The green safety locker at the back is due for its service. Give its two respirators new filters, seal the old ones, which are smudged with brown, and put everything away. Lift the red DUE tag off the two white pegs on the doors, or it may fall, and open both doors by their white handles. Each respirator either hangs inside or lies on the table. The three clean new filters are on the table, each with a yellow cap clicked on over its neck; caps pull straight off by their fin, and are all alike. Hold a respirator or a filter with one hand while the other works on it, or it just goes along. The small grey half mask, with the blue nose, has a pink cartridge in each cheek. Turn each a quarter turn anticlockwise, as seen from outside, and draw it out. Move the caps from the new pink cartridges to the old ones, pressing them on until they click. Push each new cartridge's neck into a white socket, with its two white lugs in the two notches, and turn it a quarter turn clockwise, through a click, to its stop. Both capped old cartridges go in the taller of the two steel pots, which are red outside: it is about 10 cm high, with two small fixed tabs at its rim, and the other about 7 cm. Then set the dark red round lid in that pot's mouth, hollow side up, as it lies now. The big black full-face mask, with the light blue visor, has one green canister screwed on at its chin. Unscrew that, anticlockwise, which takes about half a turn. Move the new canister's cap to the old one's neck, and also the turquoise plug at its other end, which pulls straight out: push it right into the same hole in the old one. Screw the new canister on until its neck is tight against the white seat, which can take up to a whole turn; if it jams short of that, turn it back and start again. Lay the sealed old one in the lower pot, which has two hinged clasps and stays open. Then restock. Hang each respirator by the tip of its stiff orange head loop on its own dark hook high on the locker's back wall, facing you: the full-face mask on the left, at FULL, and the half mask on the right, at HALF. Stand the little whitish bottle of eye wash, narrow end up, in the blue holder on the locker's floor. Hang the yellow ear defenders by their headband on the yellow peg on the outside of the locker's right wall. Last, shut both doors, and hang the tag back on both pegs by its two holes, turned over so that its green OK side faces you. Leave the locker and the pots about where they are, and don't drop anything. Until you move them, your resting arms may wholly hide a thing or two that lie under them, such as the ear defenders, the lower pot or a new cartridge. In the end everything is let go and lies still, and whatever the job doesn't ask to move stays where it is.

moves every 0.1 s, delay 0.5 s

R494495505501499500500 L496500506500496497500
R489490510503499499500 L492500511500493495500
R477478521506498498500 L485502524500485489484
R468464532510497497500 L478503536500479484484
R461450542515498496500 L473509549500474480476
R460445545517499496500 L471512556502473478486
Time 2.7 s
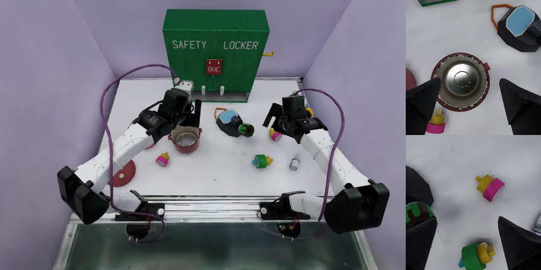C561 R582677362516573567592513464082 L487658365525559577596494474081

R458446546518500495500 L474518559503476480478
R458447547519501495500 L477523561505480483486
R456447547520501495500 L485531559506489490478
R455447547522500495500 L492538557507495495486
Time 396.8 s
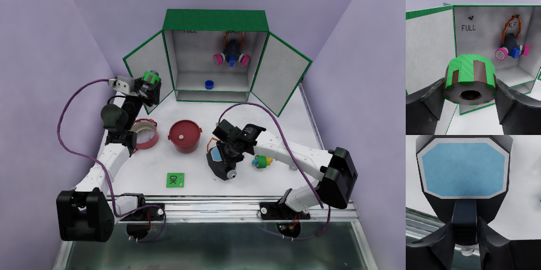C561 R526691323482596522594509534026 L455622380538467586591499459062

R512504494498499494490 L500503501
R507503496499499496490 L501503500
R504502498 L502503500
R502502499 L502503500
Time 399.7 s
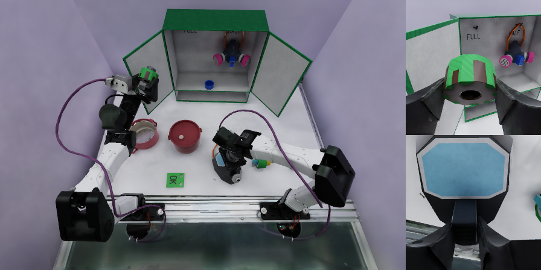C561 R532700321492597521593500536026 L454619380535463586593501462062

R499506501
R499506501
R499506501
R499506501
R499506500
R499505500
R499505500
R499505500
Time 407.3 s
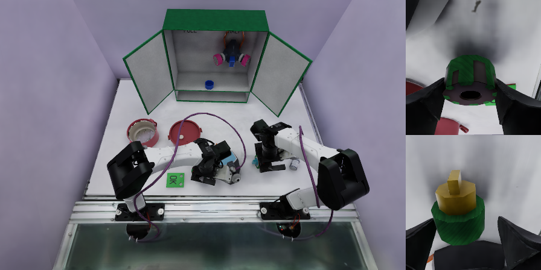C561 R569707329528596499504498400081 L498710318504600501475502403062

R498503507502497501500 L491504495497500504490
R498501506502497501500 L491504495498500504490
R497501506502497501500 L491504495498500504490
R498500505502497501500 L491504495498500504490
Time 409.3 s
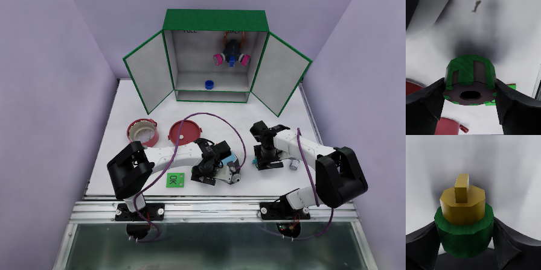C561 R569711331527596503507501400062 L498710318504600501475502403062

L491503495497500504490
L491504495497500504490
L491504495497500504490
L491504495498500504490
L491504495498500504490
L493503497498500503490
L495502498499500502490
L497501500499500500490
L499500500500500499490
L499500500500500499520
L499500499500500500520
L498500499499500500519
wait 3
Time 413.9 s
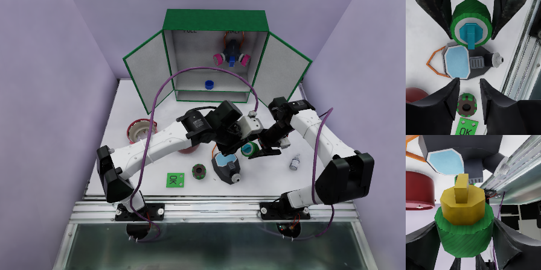C561 R546675329454587483527496404062 L533661326564576514528495404028

L501498500
hold
hold
hold
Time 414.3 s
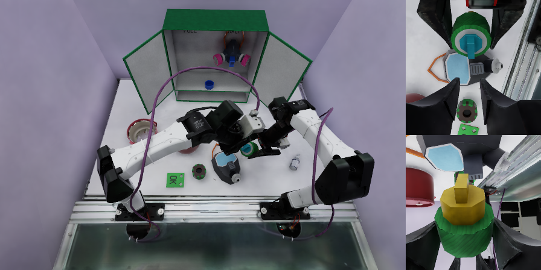C561 R545675329452586483527496404062 L536660327567573515527495404028

hold
hold
hold
hold
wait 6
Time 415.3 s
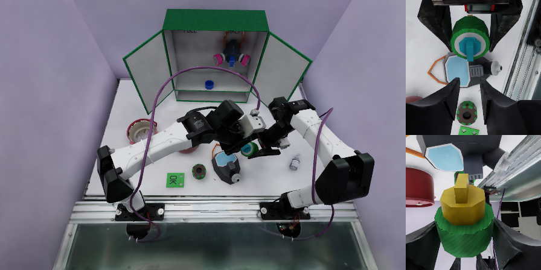C561 R545675329452586483527496404062 L536659327568572515526495404028

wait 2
L500501501
L502502502
L504502503
L506504503500499500500
L507505504
L508505503
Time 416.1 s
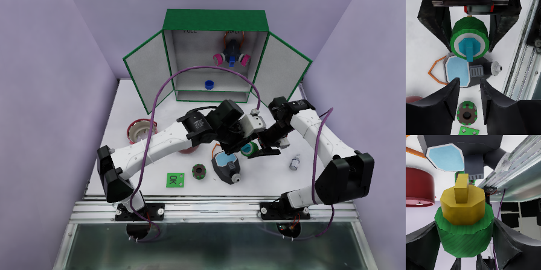C561 R545675329452586483527497404062 L537659327568572515526495404028

L510505504
L511505504
L513504505
L514503505501499497500
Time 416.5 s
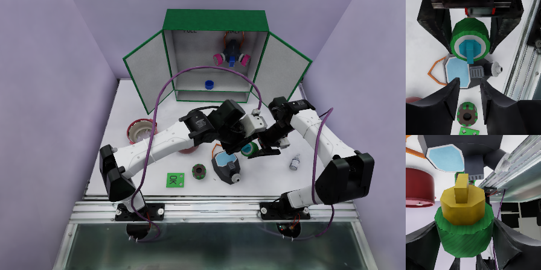C561 R545675329452586483527496404062 L537660328567572515526495404028

L514504505501499497500
L513504506501499497500
L513503505502499497500
L511500504502499497500
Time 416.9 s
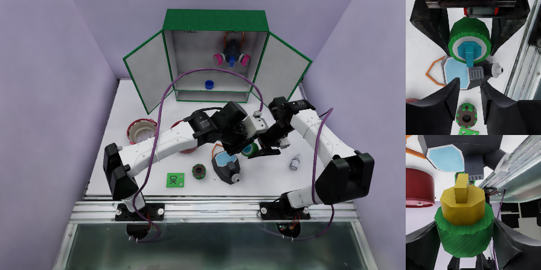C561 R545675329452586483527496404062 L539663328566574514526494404028

L511500504502499497500
L511501505502498497500
L510500505502498497500
L509499505502498497500
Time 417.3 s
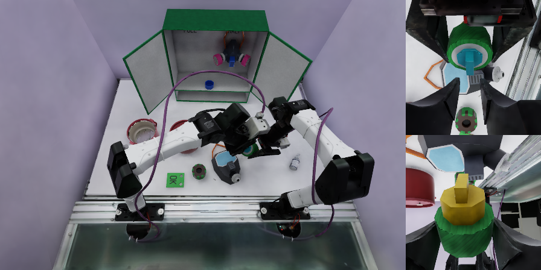C561 R545675329452586483527496404062 L541666328566574513526494404028

L508498505502498497500
L507497505502498497500
L507497505502498497500
L506497505502498497500
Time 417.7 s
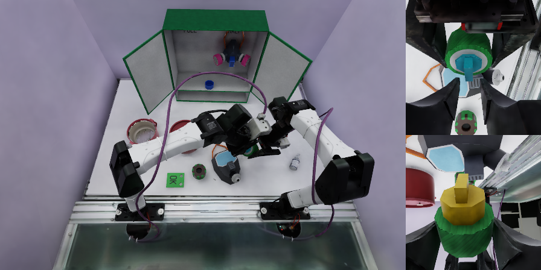C561 R545675329452586483527496404062 L542667328566574513526494404028

L506497504503499497500
L505497504503499498500
L505497504502499498500
L503498504
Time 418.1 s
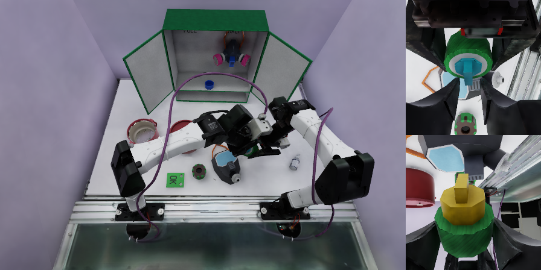C561 R545675329452586483527496404062 L544668329566574513526493404028

L502499503
L501499502
hold
hold
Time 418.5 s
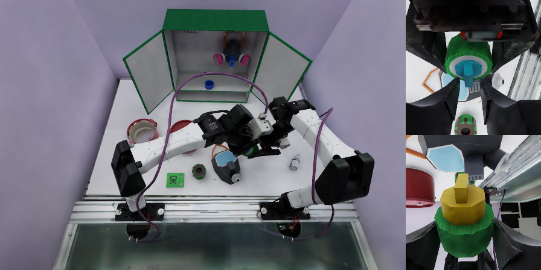C561 R545675329452586483527496404062 L544668329567573513526494404028

hold
hold
L499500500500500500471
L499500500500500500471
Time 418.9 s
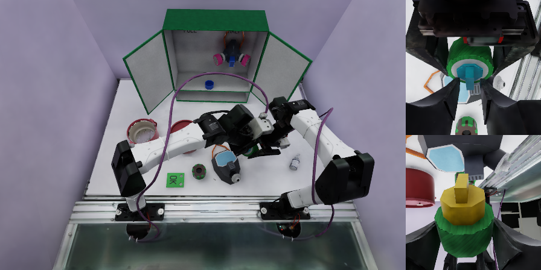C561 R545675329452586483527496404062 L545667330568572515527495404028

L499500500500500500483
L499500500500500500491
L499500500500500500491
L499500500500500500491
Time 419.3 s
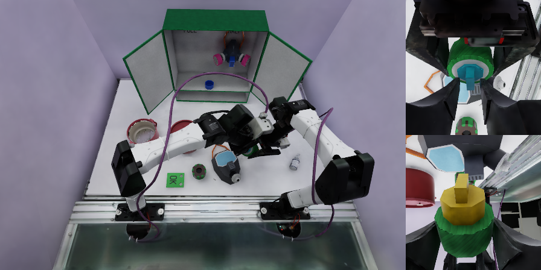C561 R545675329452586483527496404062 L545667330568572515527495404023

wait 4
R501501500 L498499500
R502501500 L497498501
R503503501 L494496500
R504504500 L492494500
R504505500 L492493498
R505506501 L491491497
R507508501 L489489497
R507508501 L488488496
R508509501 L487487496
R509509502 L486486496
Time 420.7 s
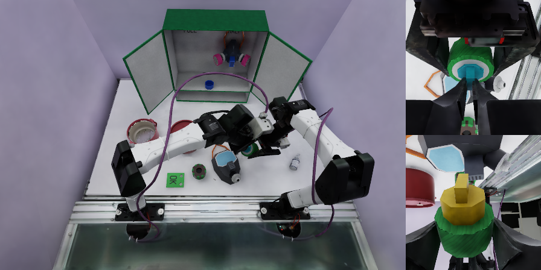C561 R545675329452586483527496404062 L545667330568572515527495404009

R509509502 L486486496
R508509502501499497490 L486487496
R508509502500499497490 L486487496
R508509502500499497490 L486488496
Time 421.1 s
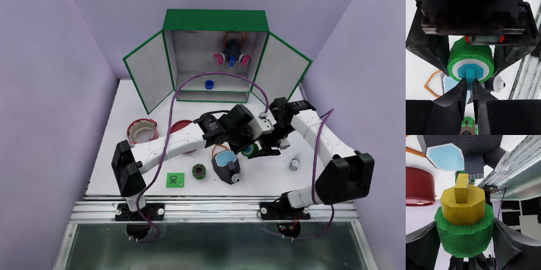C561 R545675329450585483527496404062 L545667330568572515527495404009

R507508502500499497490 L487489496
R502505501 L494495498
R497502499 L501505499
R496500499 L505512500
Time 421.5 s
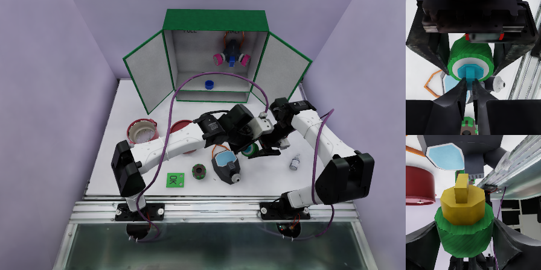C561 R545675329450585483527497404062 L545667330568572515527495404009

R497499499 L505512500
R497498499 L506511501
R497498499 L505508501
R497498499 L504504501
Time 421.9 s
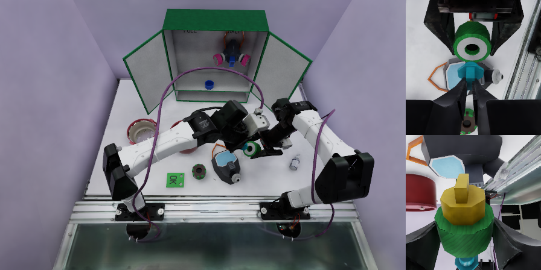C561 R548677330453587484527496404062 L541661329569571516528495404009

R498498499 L503499500
R498498499 L502497500
R498498499 L502497501
R498498499 L502497501
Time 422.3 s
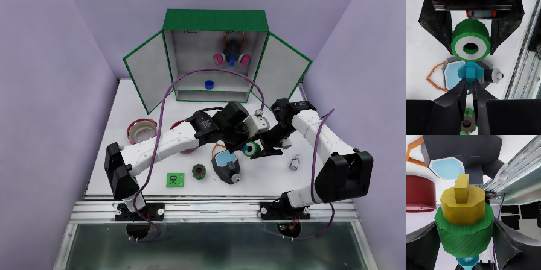C561 R549678330453587483527496404062 L541663329568572515527494404009

R498498499 L502497501
R498498499 L501497501
L501498501
hold
hold
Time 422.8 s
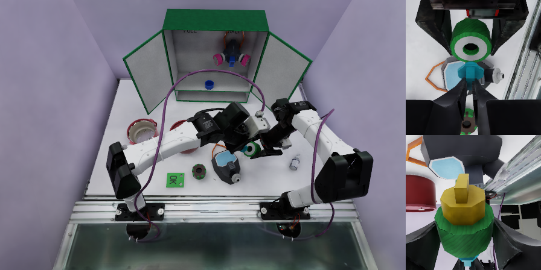C561 R548678330453587483527496404062 L541664329567573514527494404009

hold
hold
L492503498500500504491
L484506496500502507491
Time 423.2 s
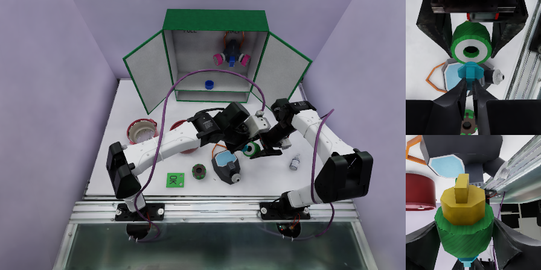C561 R548677330452586483527496404062 L542664329568572515527494404009

L466514491499505516491
L450522486499507524491
L433528482498510531491
L422530481498511536491
L415531479499512539491
L411531477499513540491
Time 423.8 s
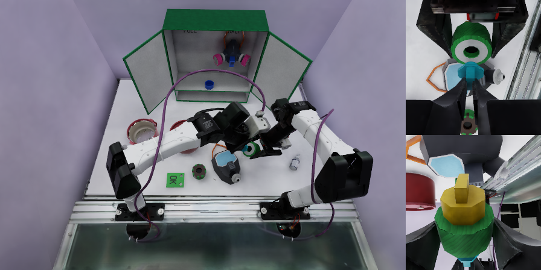C561 R548677330452586483527496404062 L541665329567573514526495403009

L415530478499512538491
L421528481499511536491
L438526487499509530491
L453525491498507524491
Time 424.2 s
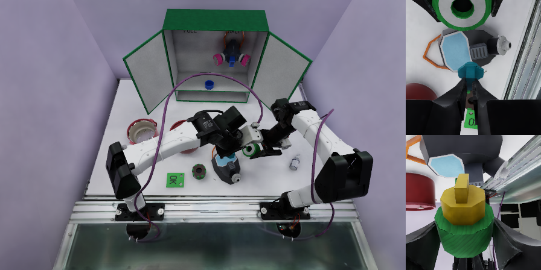C561 R548677330452586483527496404062 L530672325552585508518498402009

L468519494498505517491
L478516495498503514491
L483511496499502511491
L485509497499501510491
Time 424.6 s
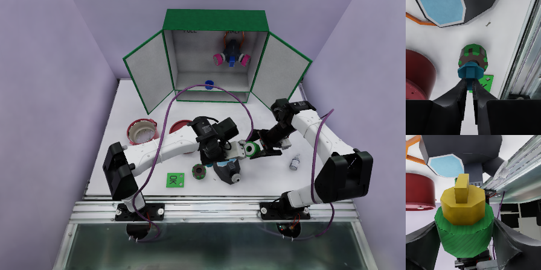C561 R548677330452586483527496404062 L507684319519598501506500400009

L485506496499501509491
L487504497499501508491
L487504496499501508491
L487504496499501508491
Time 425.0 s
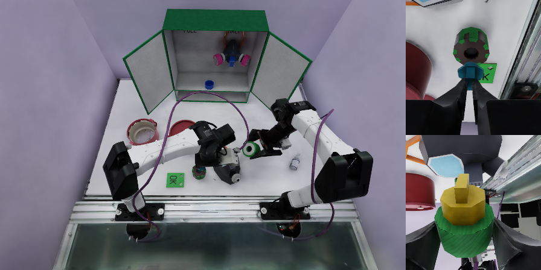C561 R548677330452586483527496404062 L501689318508600500502500400009

L488503496499501507491
L489502496499501506491
L492501497499500504491
L496500498
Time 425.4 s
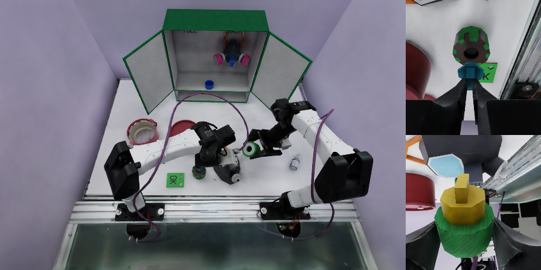C561 R548677330452586483527496404062 L500690318506600500502500400009

L498500499
hold
hold
hold
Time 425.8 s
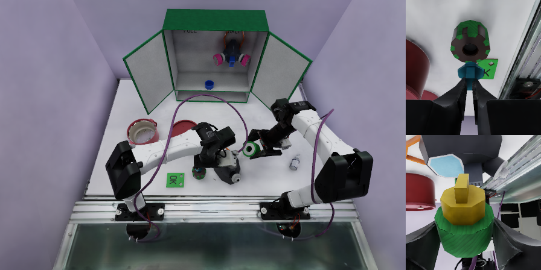C561 R548677330452586483527496404062 L498691318501600500501500400009

hold
L502502501
L502505502
L503509503
L504511503
L506512505
L507511505
L507510505
L507509505500500497491
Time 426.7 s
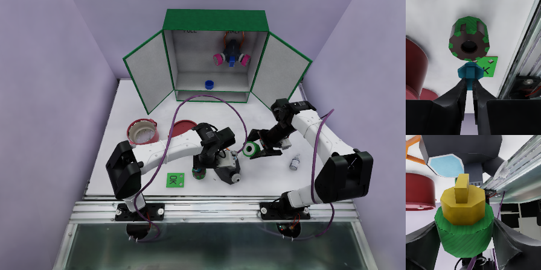C561 R548677330452586483527496404062 L496691317499600499501499400009

L506508505500500497491
L506507505500500497491
L505505503500500497491
L506503503500500497491
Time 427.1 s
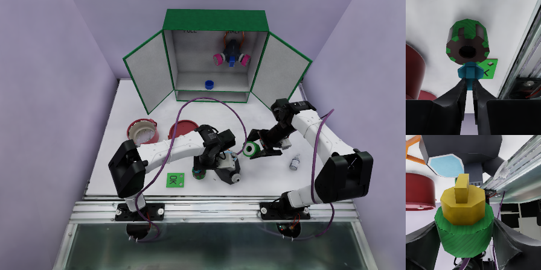C561 R548677330452586483527496404062 L496695317497600498501498400009

L506502503500500497491
L505502503500500497491
L505501503500500497491
L505501502
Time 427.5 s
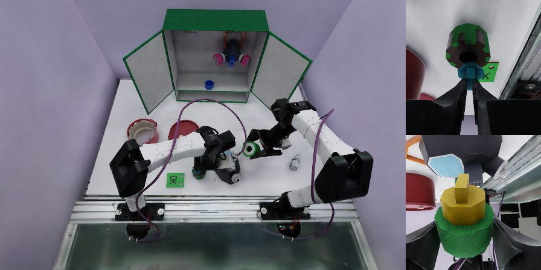C561 R548677330452586483527496404062 L497697317497600498501498400009

L503501501
L502501501
hold
hold
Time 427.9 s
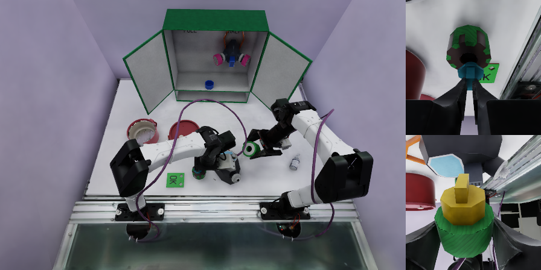C561 R548677330452586483527496404062 L497697318498600498501498400009

hold
hold
hold
L500501500
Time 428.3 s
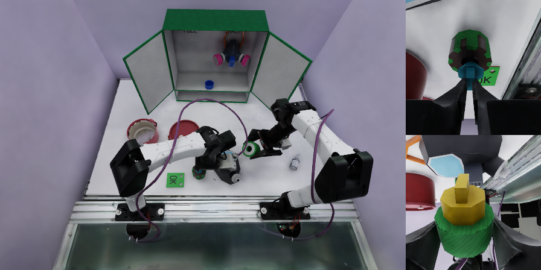C561 R548677330452586483527496404062 L498697318500600498500498400009

L500502500500499500491
L501502501
L501503501
L501503501
L501503501
L501503500
L501503500
L501503500
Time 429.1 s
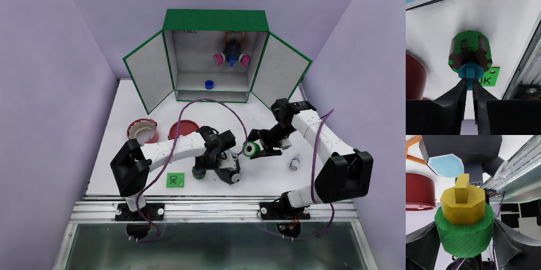C561 R548677330452586483527496404062 L498698318500600498501498400009

L501504500
L501506501
L501508501
L501509501
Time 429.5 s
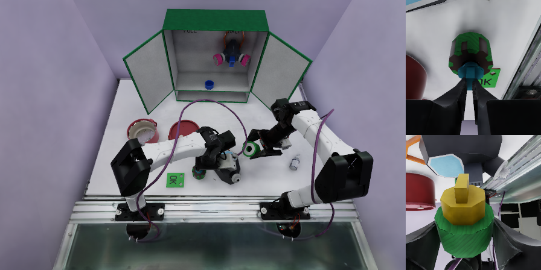C561 R548677330452586483527496404062 L498699318500600498501498400009

L501508500
L501507500
L501508500
L501508500
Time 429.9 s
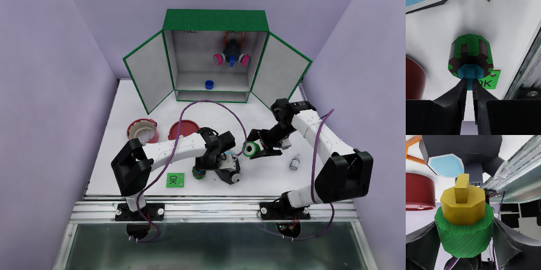C561 R548677330452586483527496404062 L498700318500600498501498400009

L501508500
L501508500
L501508500
L501508500
L501508500
L501508500
L501508500
L501507500
L501505500
L501504500
L501502500
L501502500500499500521
L501502500500499500521
L501502500500499500519
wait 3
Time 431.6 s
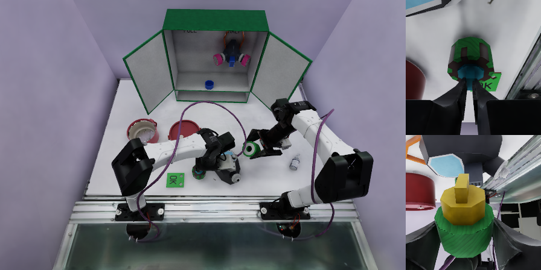C561 R548677330452586483527496404062 L498702318500600498501498400009

hold
R499499500503497500490 L500494500
R497498500506493499490 L500488500
R495495500514486498490 L499475500
